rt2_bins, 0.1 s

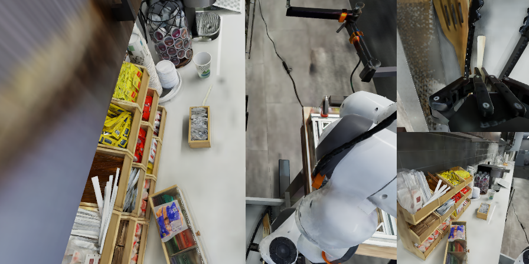R 258 322 -118, 0 -2 -100, 100 -3 0, 8. Camera 393 352 932, 17 -44 -88, -98 -14 -12

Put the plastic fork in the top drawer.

0 128 128 127 128 128 128 255
